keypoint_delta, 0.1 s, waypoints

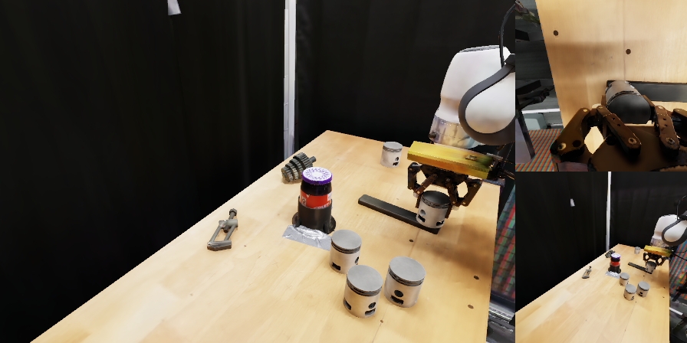R 392 425 576, 1 100 -1, -76 1 65, 58. Camera 475, -1 48 88, 100 3 0

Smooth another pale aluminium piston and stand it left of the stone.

R475480494479498518541502466
